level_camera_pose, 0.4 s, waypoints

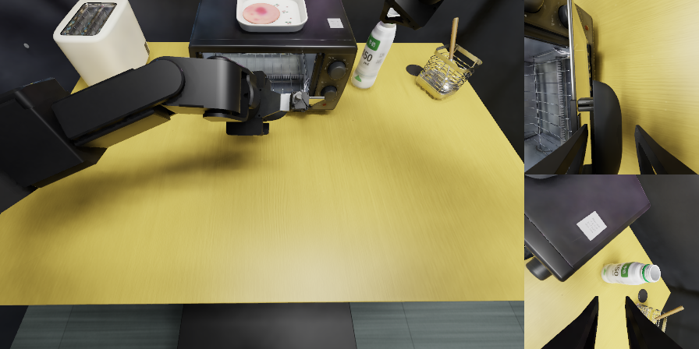R 236 214 468, -9 73 68, 58 -52 63, 26. L 5 343 339, 35 77 52, -4 57 -82, 46. Base. Camera 470, 1 87 50, 100 -1 0
R559554367491573568558448563026 L501586335535577552496557418046 B500500500

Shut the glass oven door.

R569556370490568573566450556033 L501581341535582544496549413049
